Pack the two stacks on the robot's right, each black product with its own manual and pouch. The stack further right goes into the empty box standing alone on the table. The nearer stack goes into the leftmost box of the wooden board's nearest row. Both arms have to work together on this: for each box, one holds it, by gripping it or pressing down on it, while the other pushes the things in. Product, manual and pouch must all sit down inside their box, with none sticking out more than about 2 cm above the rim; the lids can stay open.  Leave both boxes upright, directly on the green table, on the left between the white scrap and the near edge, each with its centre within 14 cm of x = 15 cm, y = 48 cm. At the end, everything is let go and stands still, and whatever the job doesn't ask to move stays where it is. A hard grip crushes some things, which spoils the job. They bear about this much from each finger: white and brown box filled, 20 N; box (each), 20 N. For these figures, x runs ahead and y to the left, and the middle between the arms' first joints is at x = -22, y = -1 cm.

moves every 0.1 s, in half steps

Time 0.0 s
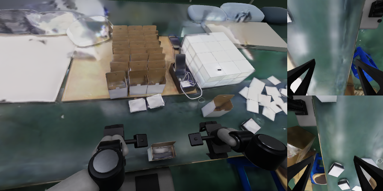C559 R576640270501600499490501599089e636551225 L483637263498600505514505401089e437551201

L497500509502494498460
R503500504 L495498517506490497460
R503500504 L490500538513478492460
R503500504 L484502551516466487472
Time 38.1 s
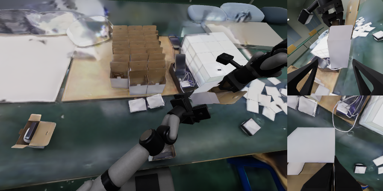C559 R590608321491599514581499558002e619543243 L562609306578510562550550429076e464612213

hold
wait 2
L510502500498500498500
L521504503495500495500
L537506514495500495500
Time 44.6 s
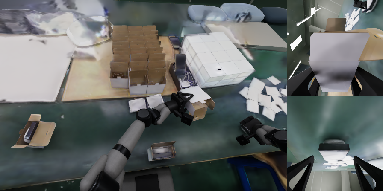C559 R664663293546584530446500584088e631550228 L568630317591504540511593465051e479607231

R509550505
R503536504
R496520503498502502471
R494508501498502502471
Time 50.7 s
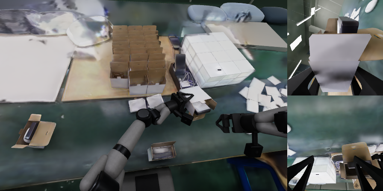C559 R596622287502596527400503496088e627524213 L568630317591504540511593465051e479607231

R626574503513558494500
R630576500511558494500
R630574500511558494500
R628574500513558494500
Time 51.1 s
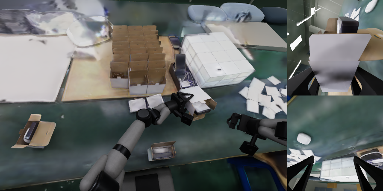C559 R622637290519592535408504539088e631530212 L568630317591504540511593465051e479607231

R629576496511558494500
R629580492511558492500
R625578497511556492500
R605570496509548494500
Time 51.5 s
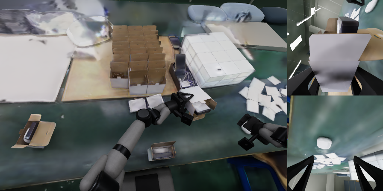C559 R648650291537587532431503573088e633538218 L568630317591504540511593465051e479607231

R593562496510542496500e507554531
R564546493508530499500
R545534488504520497500
R524520488500510498500
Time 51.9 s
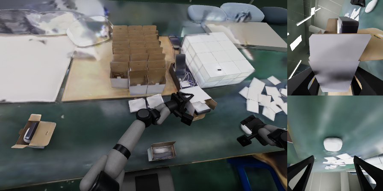C559 R659657292544585529445500584088e634545222 L568630317591504540511593465051e479607231

R511508494
R504504497
R506502497
R506502497
R506502497
R506502497
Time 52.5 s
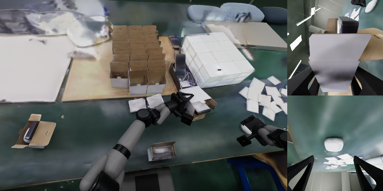C559 R659658291544585528446500584088e634546223 L568630317591504540511593465051e479607231

R504502497
R504502497
R502502498
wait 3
R505510503
R511520506
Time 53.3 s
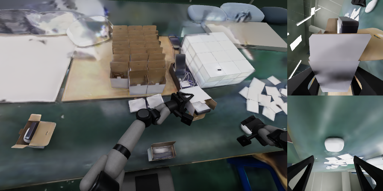C559 R661659292545585528447500585088e634547224 L568630317591504540511593465051e479607231

R518538511
R521550517
R518560513
R518562509
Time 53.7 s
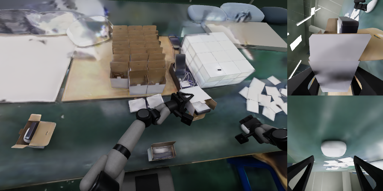C559 R667668296546584529448499585088e632555229 L568630317591504540511593465051e479607231

R512550508
R507536505496496503500
R498520502498496502460
R498508500498496500460
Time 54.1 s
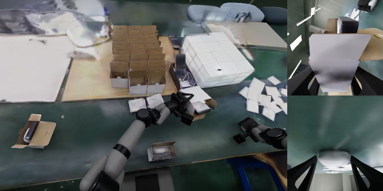C559 R669674296545585528447500585065e631561232 L568630317591504540511593465051e479607231

R496502503498496500473
R496500503500498500493
R496484503500498500493
R498470500500498500493
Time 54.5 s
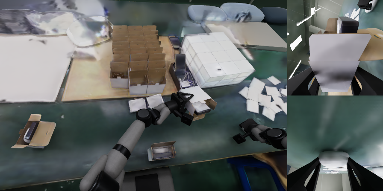C559 R668673296544585529447499585055e631559231 L568630317591504540511593465051e479607231

R492432501498494500490
R491400497498492498490
R460382493494478499504
R429384486490462502500
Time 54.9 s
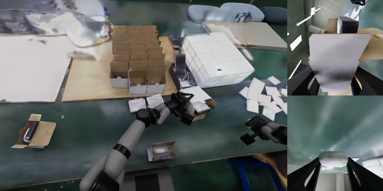C559 R660656294539587530436502577055e633545223 L568630317591504540511593465051e479607231

R405396478489454504490
R403400478488452502490
R401406477488452502504
R395410481488452502500
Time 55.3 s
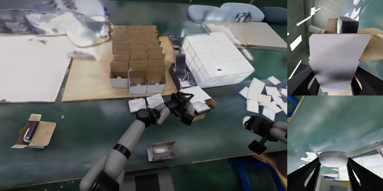C559 R638638289523592533413504550055e634532210 L568630317591504540511593465051e479607231

R391420482488450502490
R388426485488450502490
R382436486486450502504
R377442491488450502500
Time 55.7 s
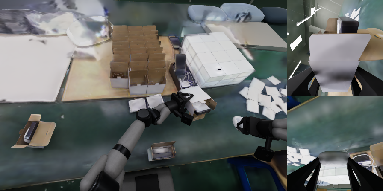C559 R614626284509595528401504517055e632526206 L568630317591504540511593465051e479607231

R368444498490448504490
R367452496488448502490
R378460497488454502490
R388464495489460504504e481498546
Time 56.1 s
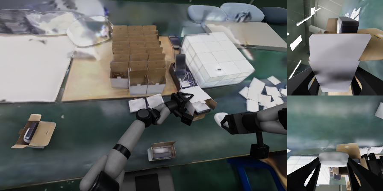C559 R589616284498597522402502483055e628524213 L568630317591504540511593465051e479607231

R422474493490472504500e489502532
R454490492494482501490
R485506486493492497490
R497502494
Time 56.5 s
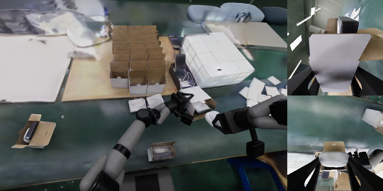C559 R580613284494598519404500472055e626524217 L568630317591504540511593465051e479607231

R499502496
R501500496500500498504
R503500495500500498490
R504500497500500498493
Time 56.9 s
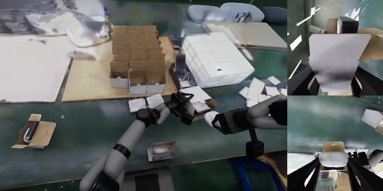C559 R579613284494598519404500472055e626524217 L568630317591504540511593465051e479607231

R502500498500498500493
R502500498500498500493
hold
hold
hold
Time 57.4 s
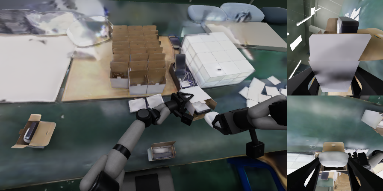C559 R580613283494598518404500472055e626524217 L568630317591504540511593465051e479607231

R500504512
R496510525
R487518543500500498490
R483524556
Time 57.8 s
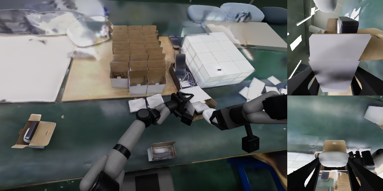C559 R579615289495598519404501472055e624525222 L568630317591504540511593465051e479607231

R479524556
R483524552500500500504
R482524550
R480524550498498502490
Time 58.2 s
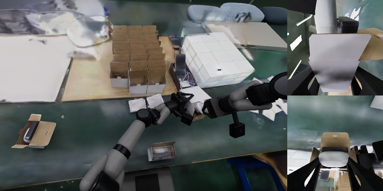C559 R576620300496598519404502472055e619529232 L568630317591504540511593465051e479607231

R482520540
R485518529
R491510516500500500516
R493504507500500500516
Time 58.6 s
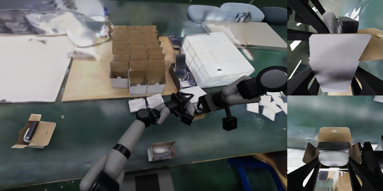C559 R574622305496598519404501471058e616532237 L568630317591504540511593465051e479607231

R499498494500500502511
R502494486
R509488468504500501500
R515482457506502501500
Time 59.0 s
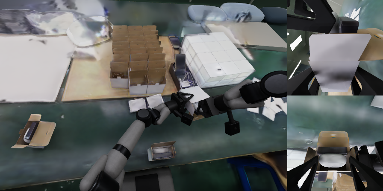C559 R575622299495598519405501470069e619531234 L568630317591504540511593465051e479607231

R515482467507502503500
R511484484507504503500
R503490495504502501467
R500496502502502500467
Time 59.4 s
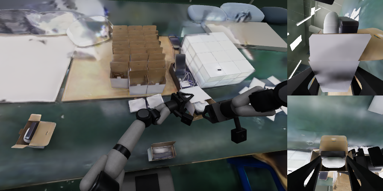C559 R577620295494598520404500470056e622528228 L568630317591504540511593465051e479607231

R499508504502502502480
R502518502
R499530504504500501500
R499540506
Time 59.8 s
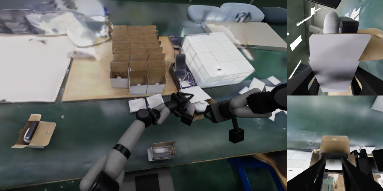C559 R577622296495597523404502471034e622529228 L568630317591504540511593465051e479607231

R491532518
R486520527
R487512533
R489508528
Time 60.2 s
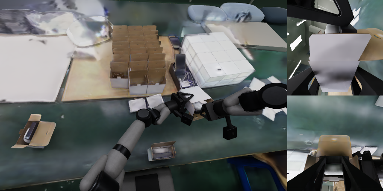C559 R576627300495597523404502471034e621532233 L568630317591504540511593465051e479607231

R493506515
R495504507
R496500503
R497500505
R497500505
R497500505
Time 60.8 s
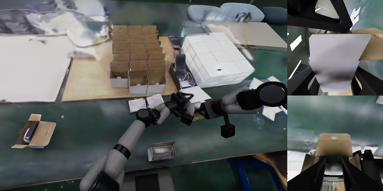C559 R575628301494597523404501471034e620533234 L568630317591504540511593465051e479607231

hold
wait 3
R504494489
R506488479502500500500
R514474453504502501500
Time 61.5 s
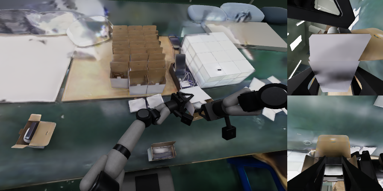C559 R575627298493597523405500470035e621532231 L568630317591504540511593465051e478607231

R521460435506502501500
R528450428508502501500 L487500498495496497500
R527448430508504501500 L473498497493494493500
R522462452508504499500 L440498492485488486500
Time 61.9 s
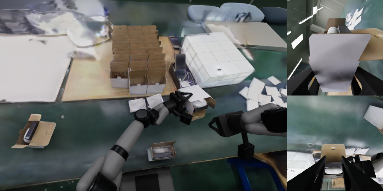C559 R579619283491596526405500470035e628526216 L564627317590501543517591463051e475607229

R518476473506504499500 L413502491477480482500
R508488488 L384504487470474479500
R503494495 L368502486467472475500
R502498500 L361502485467470473500
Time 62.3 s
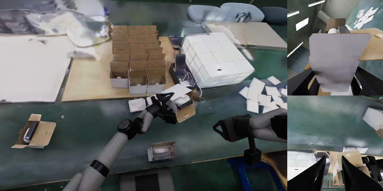C559 R580617281491596527404500471035e629525211 L542625315581495559540577451051e461608216

L363502483465470474500
R504498499 L367500480467472471500
R504498499 L365500481467472473500
L364506475467472475500
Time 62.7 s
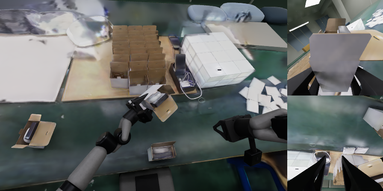C559 R580616281492596528404500471035e629524211 L514624312566495575565553446051e447601203

L368510466472474476500
L373520455474478480500
L377522448474480480500
L382528441479482483500
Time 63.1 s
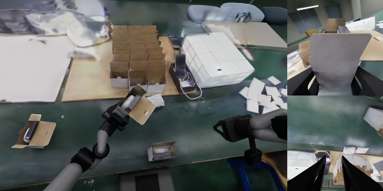C559 R580616281492596528404501471035e629524211 L488627304552501585581531450051e437589193

L386532436482484487500
L394542427484488489500
L399546422486490490500
L401554418486492490500
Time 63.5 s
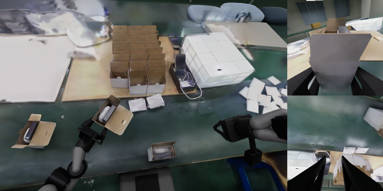C559 R580616281492596528404501471035e629524211 L466633291544503590588518456051e433579187

L402558415484492491500
L403554417484492491500
L405550419486492492500
L405548419486492492500
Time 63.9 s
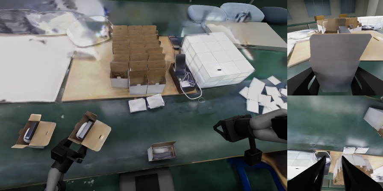C559 R580616281492596528404501471035e629524211 L446643275538508592592508462051e432575184

L409548420486492490500
L430544435489494494500
L449540452493496495500
L472538468495500497500
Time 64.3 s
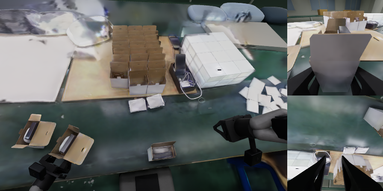C559 R580616281492596528404501471035e629524211 L431652263534514593594501466051e432577182

L484540478497500496500
L496540490
L501546494
L506542497
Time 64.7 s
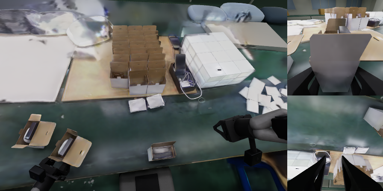C559 R580616281492596528404501471035e629524211 L429659262533513594594500467051e434584180

L508536497
L508520497500502500526
L506508497500502500526
L500502488498502500515
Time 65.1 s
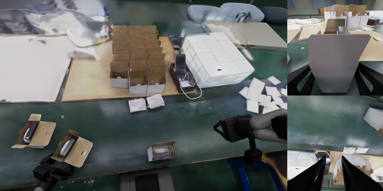C559 R580616281492596528404501471035e629524211 L429662262533513593594500466075e435587179

L496500476
L488492451
L482488430
L482490420
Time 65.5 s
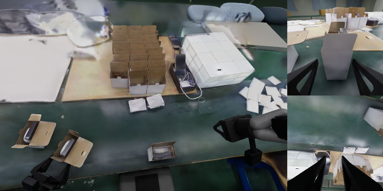C559 R580616281492596528404501471035e629524211 L425659253533512594594501467076e434584179

L483488422
L488492443
L493496461
L503500479
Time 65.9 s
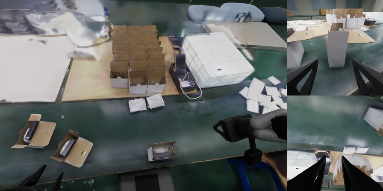C559 R580616281492596528404501471035e629524211 L422656244533513594594501467076e433580178

L506504489
L507504493
L507504495
L507504495
L507504493
L505504495
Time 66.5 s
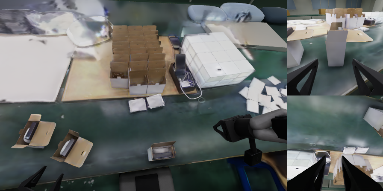C559 R580616281492596528404501471035e629524211 L422657243533513593594500467076e433580178

L504502497
hold
hold
hold
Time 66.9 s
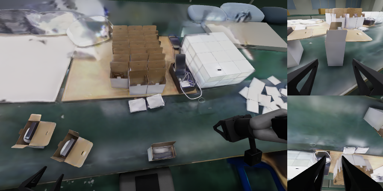C559 R580616281492596528404501471035e629524211 L422657243533513593594500466076e433580178

hold
hold
hold
hold
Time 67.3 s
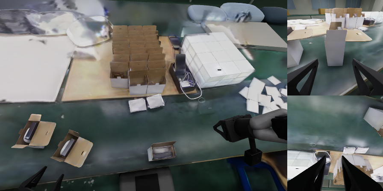C559 R580616281492596528404501471035e629524211 L422657243534513593594500466076e433580178

hold
hold
hold
hold
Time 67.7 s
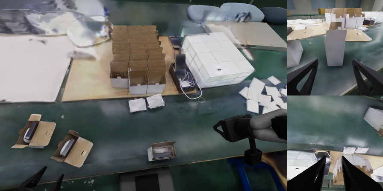C559 R580616281492596528404501471035e629524211 L422657243534514593594500466076e433580178

done
